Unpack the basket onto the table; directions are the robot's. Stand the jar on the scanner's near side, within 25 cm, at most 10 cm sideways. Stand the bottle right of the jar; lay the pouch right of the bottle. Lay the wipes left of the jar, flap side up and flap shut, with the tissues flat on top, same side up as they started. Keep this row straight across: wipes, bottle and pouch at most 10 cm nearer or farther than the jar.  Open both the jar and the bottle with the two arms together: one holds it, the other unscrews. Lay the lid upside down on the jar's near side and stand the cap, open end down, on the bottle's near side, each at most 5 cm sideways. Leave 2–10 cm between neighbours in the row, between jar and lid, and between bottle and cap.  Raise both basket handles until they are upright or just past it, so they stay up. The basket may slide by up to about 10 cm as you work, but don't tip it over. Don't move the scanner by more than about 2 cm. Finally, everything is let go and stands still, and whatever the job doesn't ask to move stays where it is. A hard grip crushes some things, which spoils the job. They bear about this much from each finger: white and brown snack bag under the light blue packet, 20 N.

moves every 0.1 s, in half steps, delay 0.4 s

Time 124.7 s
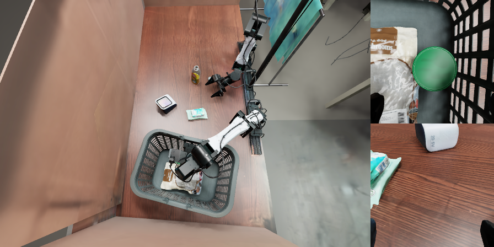C570 R532753397411536471469498595091 L491726287468592522523486596087

L500506496
L500506496
L500506498
L500506498
L500508498
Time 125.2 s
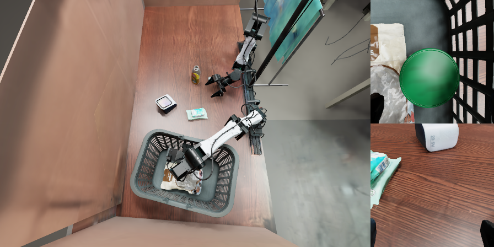C570 R532753397411536471469498595091 L491731288471593523528485595087

L500506498
L500504500
hold
hold
hold
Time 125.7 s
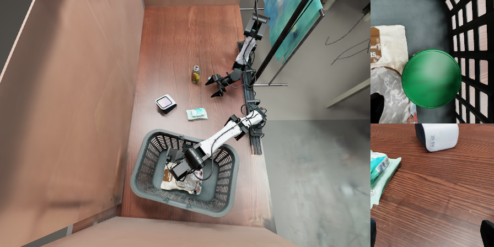C570 R532753397411536471469498595091 L490731287471593523530486594087

L494520502502508502500
L488536502502514506500
L488544504504516504500
L494548510506514500500
L494540510506512500500
L494536508504508500500
L494530510504506500500
